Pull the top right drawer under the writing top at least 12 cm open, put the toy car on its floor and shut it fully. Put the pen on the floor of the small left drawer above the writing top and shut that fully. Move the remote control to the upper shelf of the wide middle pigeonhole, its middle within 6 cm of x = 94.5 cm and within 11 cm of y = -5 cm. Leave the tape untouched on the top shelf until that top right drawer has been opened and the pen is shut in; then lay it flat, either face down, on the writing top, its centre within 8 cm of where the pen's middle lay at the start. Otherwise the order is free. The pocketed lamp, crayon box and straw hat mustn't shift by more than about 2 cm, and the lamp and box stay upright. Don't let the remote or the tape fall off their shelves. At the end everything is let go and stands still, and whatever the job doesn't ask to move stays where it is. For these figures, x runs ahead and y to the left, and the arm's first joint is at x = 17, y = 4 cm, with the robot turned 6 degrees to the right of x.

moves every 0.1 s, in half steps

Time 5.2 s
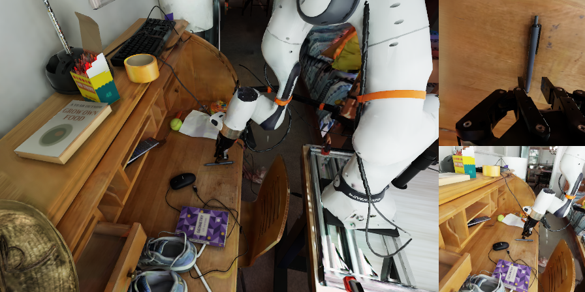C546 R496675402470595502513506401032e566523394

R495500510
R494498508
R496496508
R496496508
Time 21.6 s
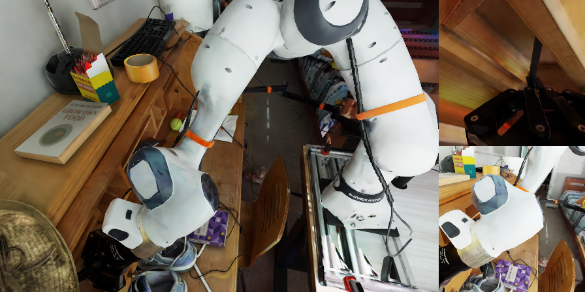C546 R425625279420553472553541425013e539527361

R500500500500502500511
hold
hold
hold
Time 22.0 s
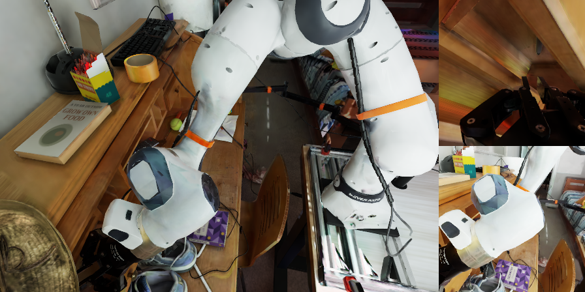C546 R425625278420553472552540425020e539526360

hold
hold
hold
hold
hold
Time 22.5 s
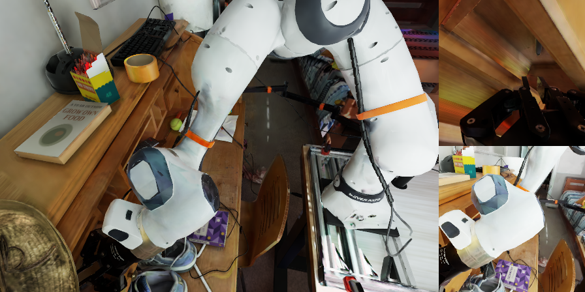C546 R425625278420553473552540425020e539526360

R519488509509498501500
R540476515518496503500
R563464522526494504500
R579454532533494506500
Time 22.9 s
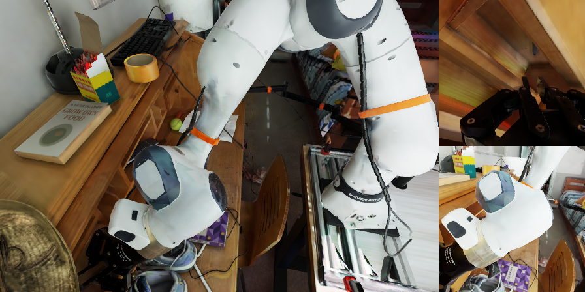C546 R430623279420554474553544428020e543521358

R580452536534494508500
R585456538537494510480
R590462541538494509480
R582478535534494508483
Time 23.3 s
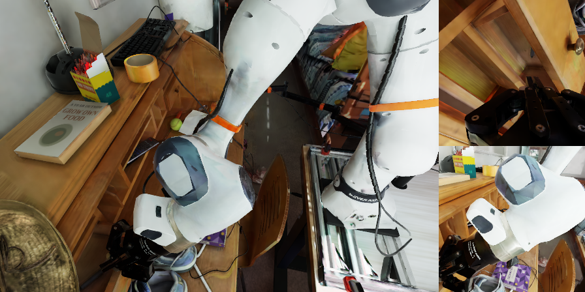C546 R441619283419555481553556437003e554510352

R572488528530494507493
R555502522525496507500
R543512518521496506500
R533522513521494506500
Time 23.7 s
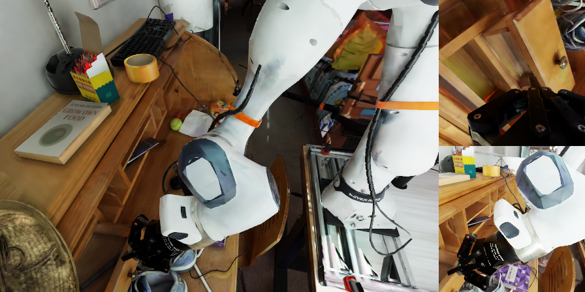C546 R449619288417555487552565444000e561504348

R528530508521494506500
R521536506521492506500
R516542503521492506500
R510554505525490505500
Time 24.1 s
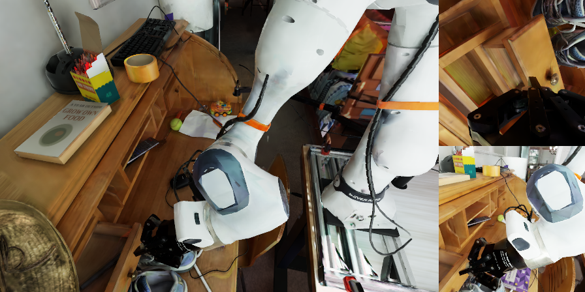C546 R453624292416553493550571450000e561504347

R504568507526490504500
R471558501520490502500
R437544494510490499500
R421528487504490499500
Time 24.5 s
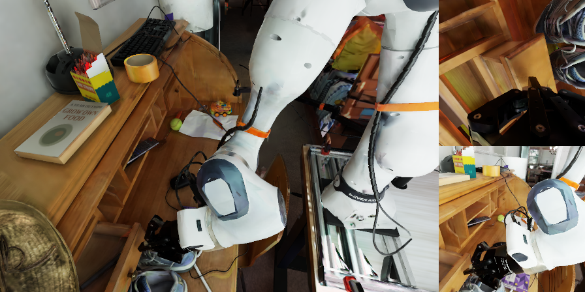C546 R451630296415552498548577457000e557506348

R403520484501490497500
R400520481501488497500
R403522478499488496500
R425522475498488494500
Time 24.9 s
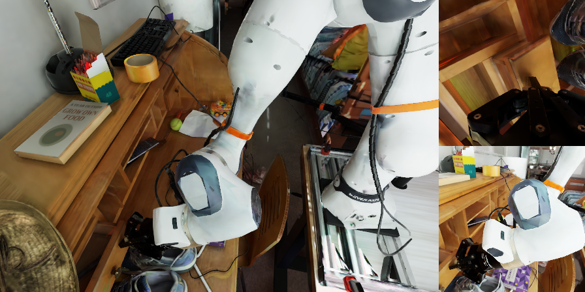C546 R439629298414551499547578458000e551511351

R435524474498488494500
R444524474498488494500
R446522475498488494500
R450520476498488494500
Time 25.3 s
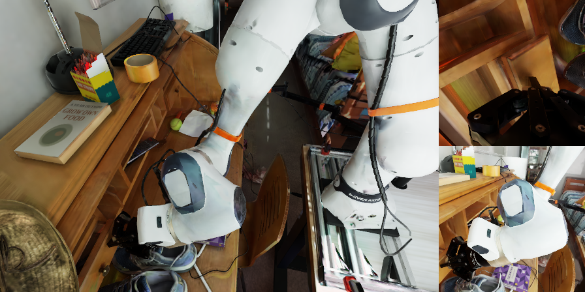C546 R432630299414551499547578458000e547515352

R457520476498488494500
R461520475498488494500
R464522473498488494500
R467522475498488494500
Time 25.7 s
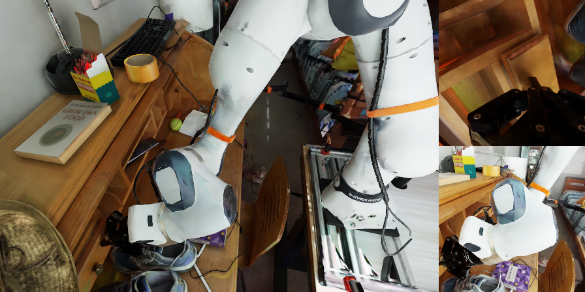C546 R428630299414551498547578458000e545517353

R467522475498490494500
R471520475500490494500
R474520477501490496500
R474518479499490496500e474532517
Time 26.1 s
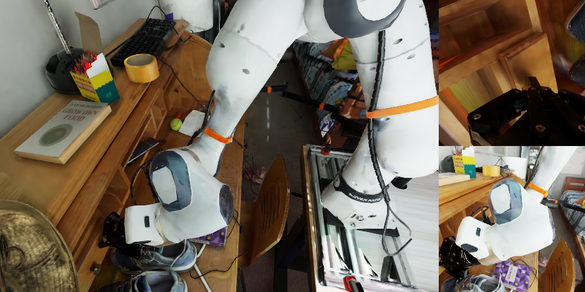C546 R428630298415552497548577459000e545518353

R475516481499492496500
R475516481499492496500
R476514482499492496500
R476514482499492496500
R476514482499492496500
R476514482499492496500
R492514507502498499500
R506512534506504500500
R523512560511510503500
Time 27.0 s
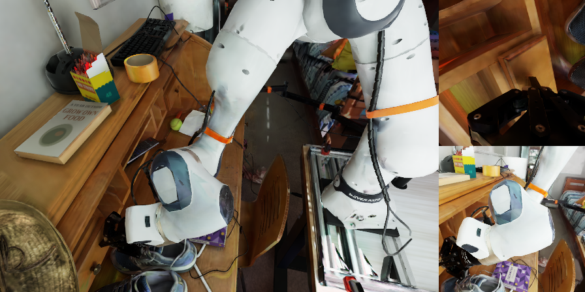C546 R428631300414552499548578459000e545518354

R524508555511508503500
R534504563513510502540
R542498567514512504540
R549496575516516503540
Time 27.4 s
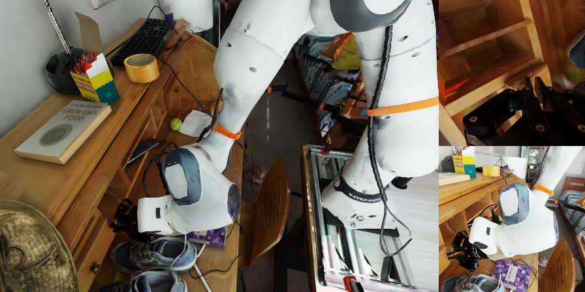C546 R431632311414550509543582462017e547515354

R541496556511512503540
R539496559514512504540
R539498565514514504530
R542502575516518505521
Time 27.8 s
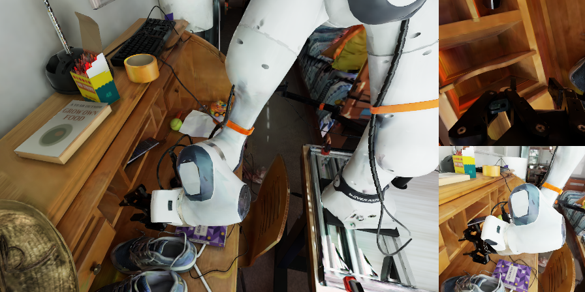C546 R436632323414546520538586465056e551511353

R534504554511512503511
R534504554511512503500
R532504561514514504500
R536506575516516505500
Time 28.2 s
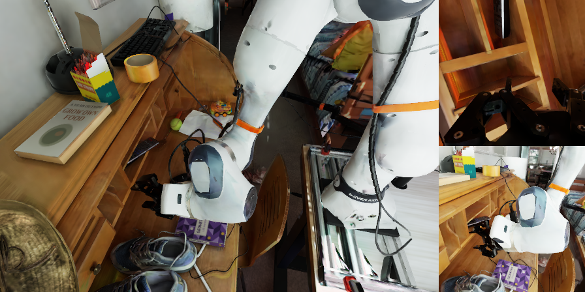C546 R441632334415542532532589469062e554509352

R529508552511510503500
R529508552511510503500
R531508557511512503500
R533508565513514502500
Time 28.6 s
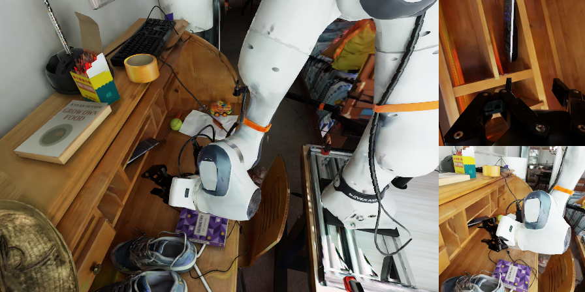C546 R445632346417536541527593474062e555509353

R528510550511510501500
R525510540509508501500
R521510533507506502500
R520512529506506500500
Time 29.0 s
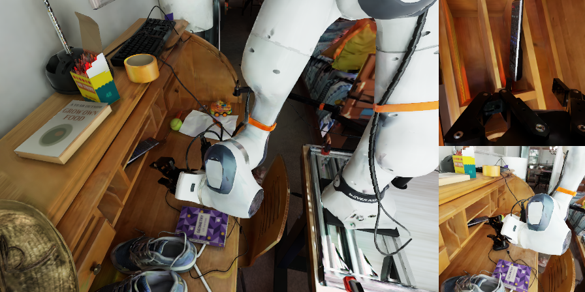C546 R449632355419532549524595478062e555509353

R515514522504504499500
R514514517502504499500
R509512510502502499500
R509512508502502499500
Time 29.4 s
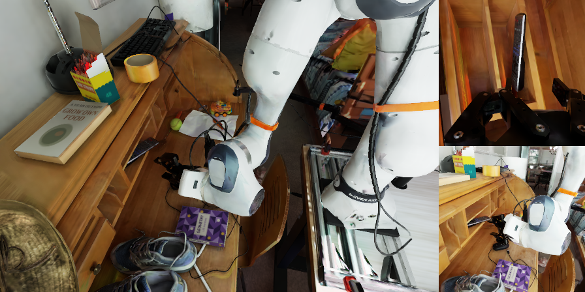C546 R451632359420529552522595480062e555509353

R508514504
R508516504499502498500
R508516504499502498500
R506516500
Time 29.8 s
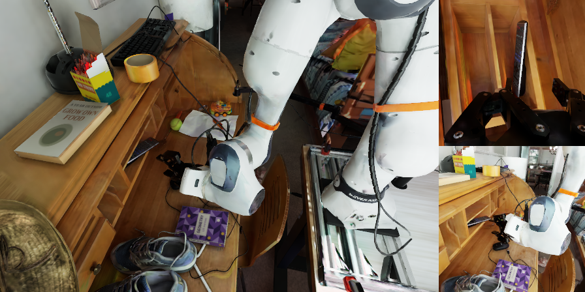C546 R452632362421528554521596482062e555509354

R502516493
R501516489
R500516487
R500516487
R500516487
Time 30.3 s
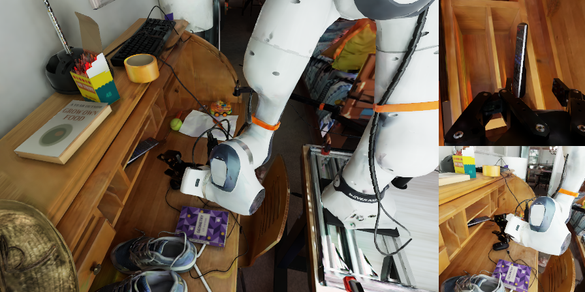C546 R452632363421528555521596482062e555509354

R498516488
R498514488
R496514489
R496512493
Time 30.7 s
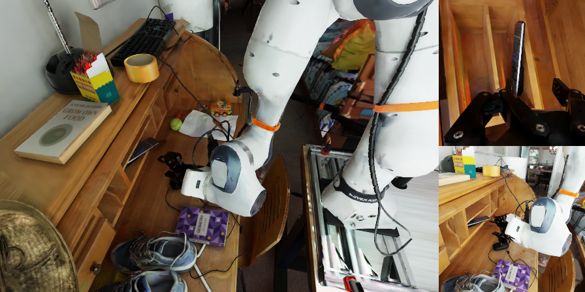C546 R453633361421529554522596481062e555509354

R495508497
R494504500
R494500500
R494500500
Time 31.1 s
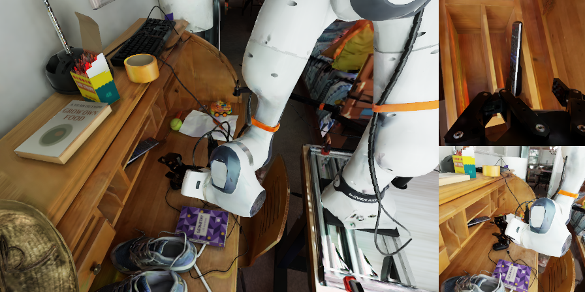C546 R453634361421529554522595480062e554509354

R496500499
hold
hold
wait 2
R488522516509500510473
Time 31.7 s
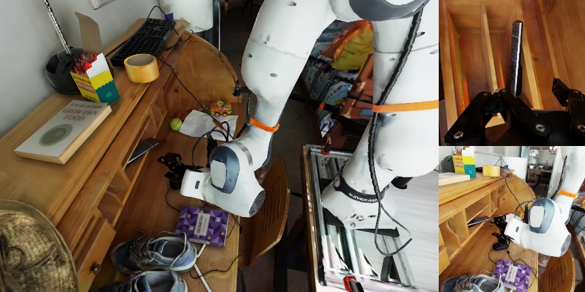C546 R452634361421529554522596481061e553511355

R481544533517504520473
R480550538517506520476
R477566547515508522487
R471564555519508526500
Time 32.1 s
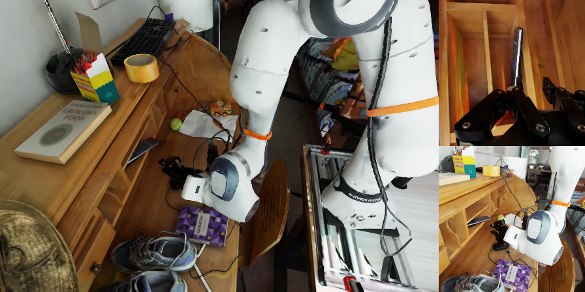C546 R450640368420517558513598488035e545519359

R471552553519506528500
R472536565516504524500
R475520573513504521500e460554492
R478502570511504515500e474532485
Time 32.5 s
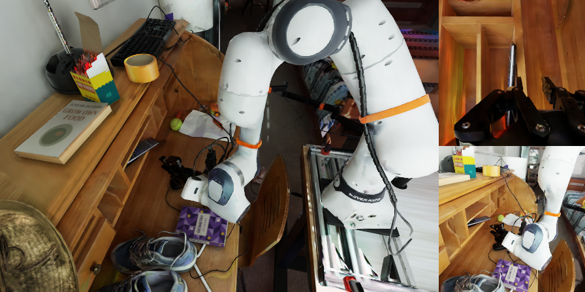C546 R447647379421506561503600495036e537530362

R472482570508502512500
R469470560505500511500
R469468556504498507500
R475476548e504484480
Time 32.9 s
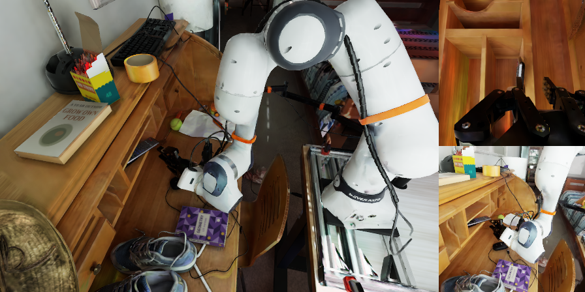C546 R443644389422500562499600498036e536532362

R477482539e502484474
R475482529
R474480517
R476480512
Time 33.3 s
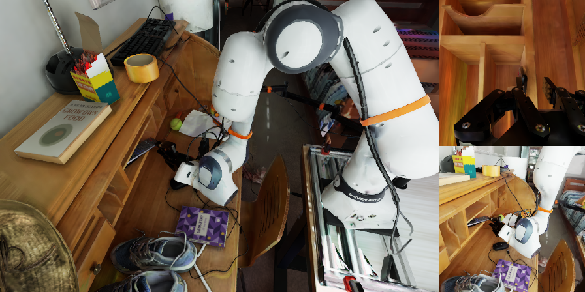C546 R440644394422500562499600499036e535532361

R480482510e501486468
R482484510e500486466
R482482508
R483482507
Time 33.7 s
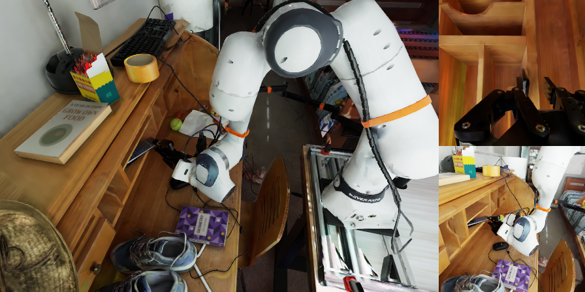C546 R437644396421500561499600499036e535532360

R487482506
R493484504e502486472
R496486501e502486472
R497486497
